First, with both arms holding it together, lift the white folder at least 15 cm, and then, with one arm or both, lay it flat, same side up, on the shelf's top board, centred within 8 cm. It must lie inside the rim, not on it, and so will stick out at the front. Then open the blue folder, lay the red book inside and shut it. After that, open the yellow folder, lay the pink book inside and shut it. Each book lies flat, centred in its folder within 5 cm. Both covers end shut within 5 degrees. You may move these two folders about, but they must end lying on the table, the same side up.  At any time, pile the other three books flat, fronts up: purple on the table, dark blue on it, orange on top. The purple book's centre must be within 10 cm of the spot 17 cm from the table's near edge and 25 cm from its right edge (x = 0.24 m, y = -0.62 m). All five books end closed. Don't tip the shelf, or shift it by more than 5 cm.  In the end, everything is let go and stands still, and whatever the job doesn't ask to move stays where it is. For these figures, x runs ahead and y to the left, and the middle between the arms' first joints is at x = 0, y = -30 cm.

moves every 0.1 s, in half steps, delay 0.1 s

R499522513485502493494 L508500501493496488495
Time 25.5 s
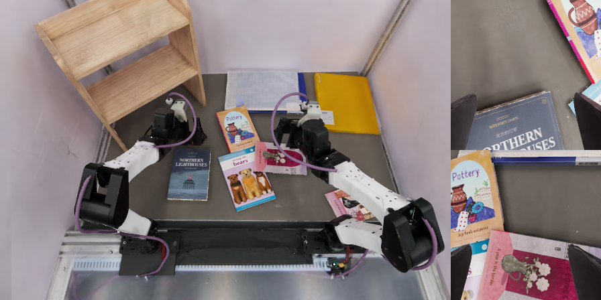C561 R546699380479542588597524511089 L463715389540562568592470474088

R502542526469506488494 L518498501486492473495
R501558539458508483490 L527498503480490463491
R500552544455510483493 L534494505479490454495
R503548542455512483489 L534486510478488449491
R506550538454514481493 L536476516481488447495
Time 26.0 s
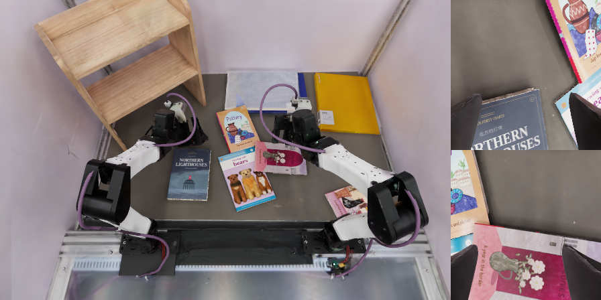C561 R545711386486564576599516504076 L466718387545564562587453485078

R509554536453514480490 L539472519483488446491
R514558532449514478494 L538470522484488445494
R514560529449514478490 L538468524486488443491
R516558528448514476494 L537470523484488445495
R515540511463512483495 L534472522484488445491
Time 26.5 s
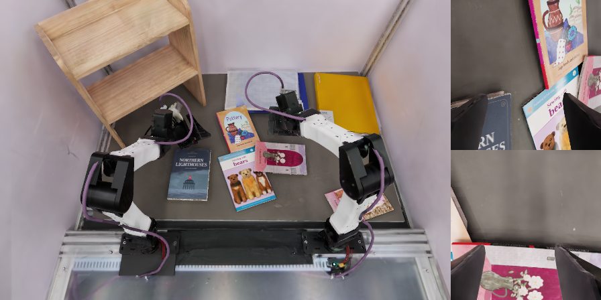C561 R545722395497583556600506496062 L471718389555559559573431501067

R516518495476508488500 L531476519483490446494
R517500483489506491500 L527478517483490446491
R514486492495506494500 L526480516483490446495
R508484501501504494500 L523480515483488446491
R509482506502504496500 L522478516483488446494
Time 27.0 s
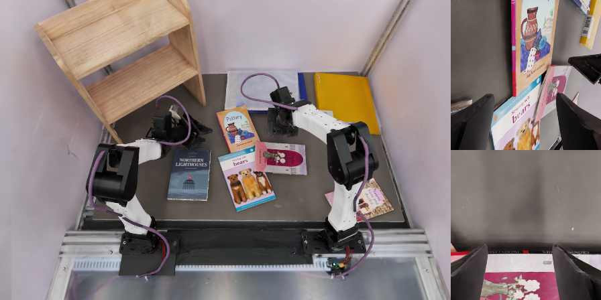C561 R546727394504590543600499493060 L475719391565549558547414520054

R504482509 L522488541491492457495
R503486508 L522496563498496470500
R501492504 L521500576503500480500
L512488581511502487500
L506476572515504489500
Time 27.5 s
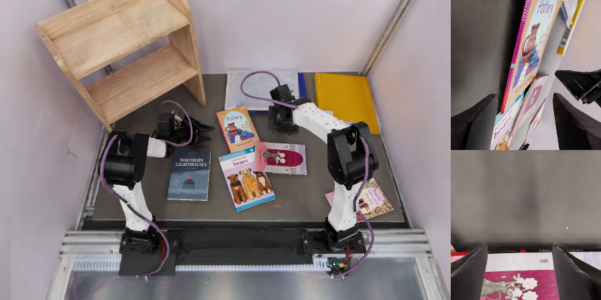C561 R547726395506589544600498491060 L478725399569545557531411532050

L498478558514504492500
L495484548512504493500
L497486540511504495500
L499484536511504495500
L500482534511506495500
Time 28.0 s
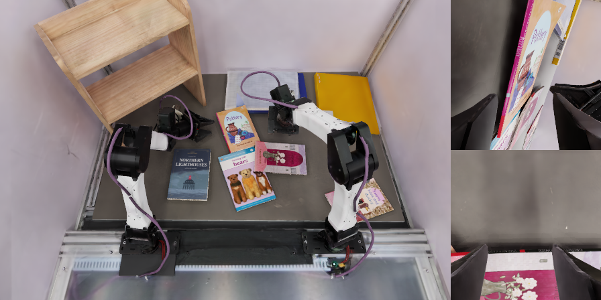C561 R547726395506589544600498491060 L478727406569543558530410531050

L499482533512506496500
L499482533512504496500
L500484530510504497500
L501482524510504497500
L500480520510504497500
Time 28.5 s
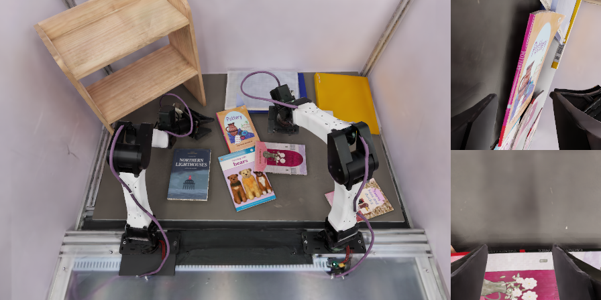C561 R547726395506589544600498491060 L477728409570542558529409531050

L499478516510504497500
L499478516510504497500
L501478514510506497500
L501478514510506497500
L501480514510504497500
L500488507507504500500
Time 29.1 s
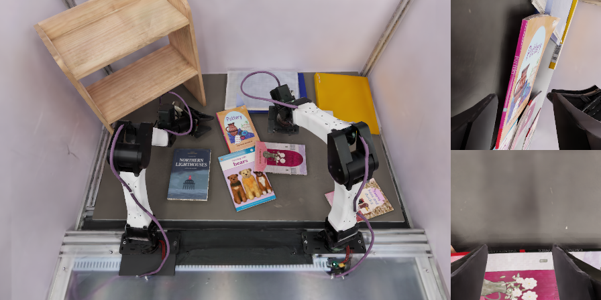C561 R547726395506589544600498491060 L477726411571540558528409529050

L501496502
hold
hold
hold
hold
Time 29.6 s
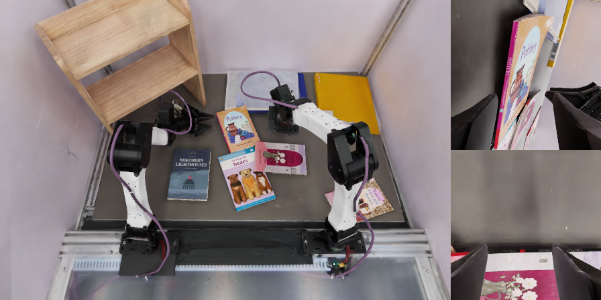C561 R547726395506589544600498491060 L477725412572539558529408526050

hold
R502524496 L508504501500482500500
R502542493 L514508499499468498500
R503546490500502500500 L516510498499466498500
R502546493 L524512492496458498500
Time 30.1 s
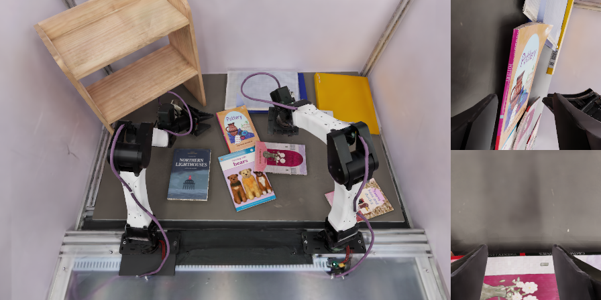C561 R547728394506589545600498491060 L477726412568538563528408527050

R500542500 L526502498500450497500
R501536502 L516496501500456497500
R500542497 L512492503502458496500
R502546496 L503484510505460496500
R502550493 L501488509505460496500
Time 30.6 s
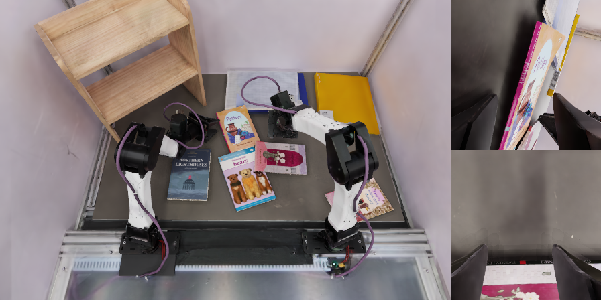C561 R547731395505588547600499491060 L482731411554540574523409533050

R504548492493502498500 L503490500502470496500
R505544489492500496500 L500494500502478496500
R505538489492500496500 L496502501500484497500
R505536489492500496500 L497510500499488498500
R506536488490500497500 L500520497496492498500
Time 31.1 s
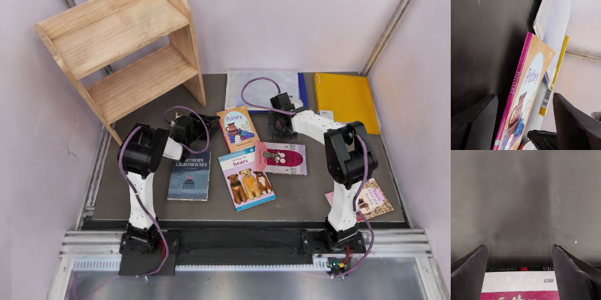C561 R547733395504587548600500491060 L483730413545538581519407533050

R506536488490500497500 L502522493496494498500
R505532486490500497500 L504516492496494498500
R503522490493500498500 L504508495498494497500
R502510496 L502508493496494498500
R502510496 L504508492496494498500
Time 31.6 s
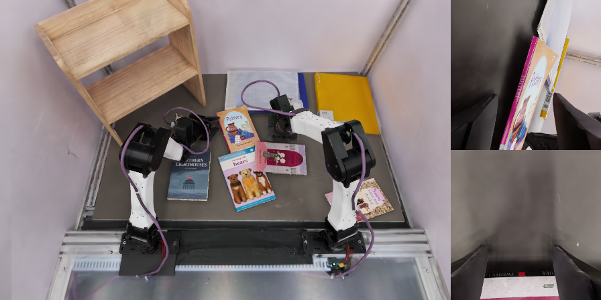C561 R547736394505589546600499491060 L483731413545537581518407533050

R502510496 L504508492496494498500
R502510496 L504508492496496498500
R502510496 L501508492
R502510496 L497508492
R502510496 L496508495
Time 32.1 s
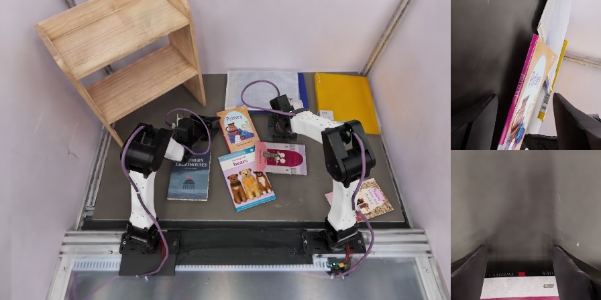C561 R547736394505589546600499491059 L483731413543537582516407534050

R502510496 L498508497
R502510496 L498508497
R501510494 L499508496
R501510494 L499508496
R502510496 L499508496
R502510496 L499506496
R502510496 L499506496
R502510496 L500506497
R502510496 L499506498
R502510496 L499506498
R502508496 L499506498
R502498496 L504504509
R502488496 L511502522
R500488483 L518500534
R499490468 L523498542
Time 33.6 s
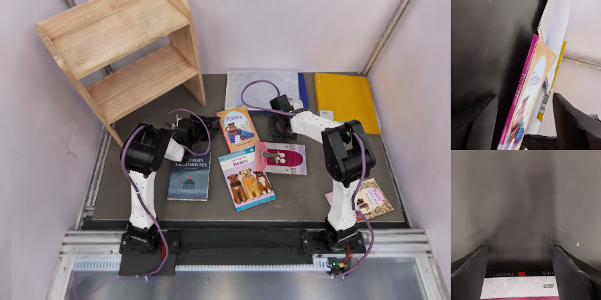C561 R547736394505589546600499491059 L484731414543538582516407534049

R495490446497498500500 L526496546
R496492424496496498500 L525494544
R490492408496492498500 L524492547
R485492405496490498500 L524490547
R485492405496490498500 L516486533510500497484
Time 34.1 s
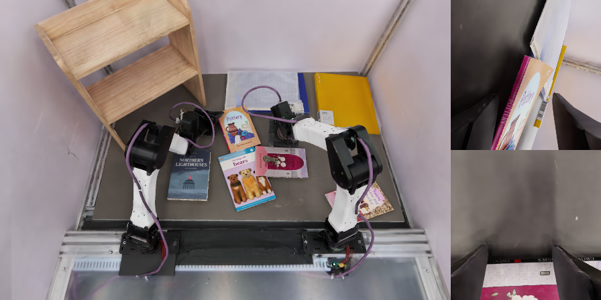C561 R547736386505588547600499491059 L487731420543539581516408535049

R485492409496490498500 L509480516518500494484
R487492411496492498500 L502472503526500488473
R489492411496492498500 L500456500535500484483
R493492409496492498500 L501454504532500486480
R494492408496494498500 L505444514529500486489
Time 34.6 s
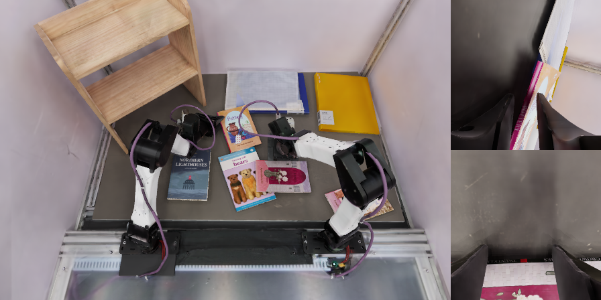C561 R545736371503589546600499496059 L487735420544536583515407533019

R495494409 L505444516523500488482
R497496408499496498500 L504456512516500491487
R500494428 L503446510514500492492
R504494445 L502434506512500493493
R504494462 L502414506516500491494
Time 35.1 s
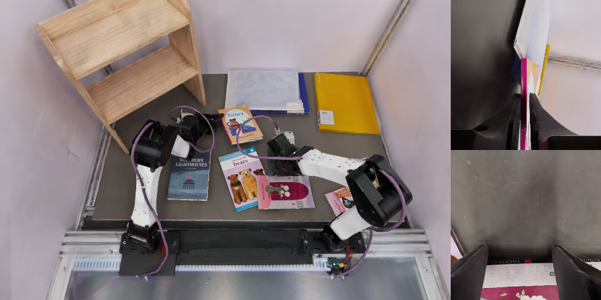C561 R544736356501588547600499500059 L488729421545526586511403523006

R504494468 L502394506519500491494
R504494465 L501408504516500491495
R502494466 L500418507516500491495
R504466482 L501424509517500493495
R505436496 L501430509516500491495
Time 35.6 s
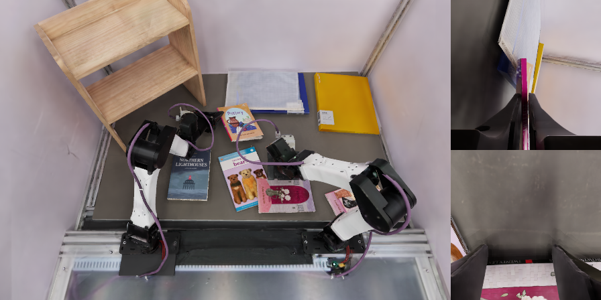C561 R544736354501588547600499499059 L488725421545525586510403523005

R504410512 L503428510517500493495
R497410520 L503424510519500491495
R488424538507510512500 L503430510519500491495
R487444547510520520500 L501446509514500492495
R482452563514530529500 L502468506509500496495
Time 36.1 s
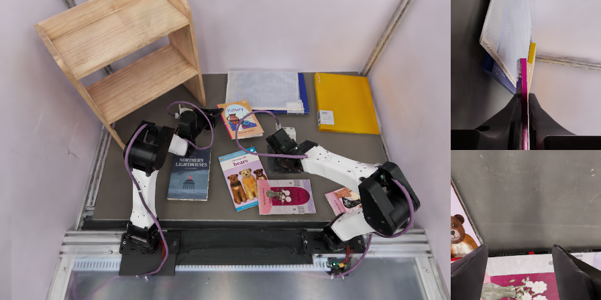C561 R543727357502589546600500497059 L488719422545521587509402519005

R472452577519536536500 L501488504
R466454589523538542500 L501494504
R465454598526540546500 L501494504
R467450601529540546500 L501494504
R468446605531538546500 L501496504
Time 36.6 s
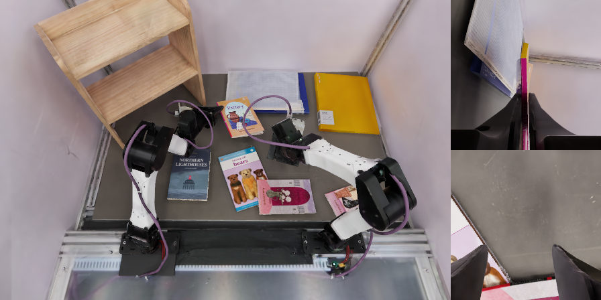C561 R542725368499585552595516475059 L488717422545518587508402516005

R472446607533538548500 L501498504
R478444608534538550500 L502498503
R483444609535536551500
R485444608537536550500
R491446603537534550500
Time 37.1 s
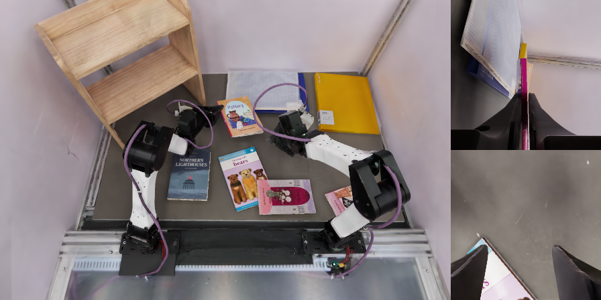C561 R542723384495577564580541456059 L488716422545517587507401515005

R495450598537534550500
R504454594537532550500
R512458588537532550500
R517460584537530550500
R520458582539528550500
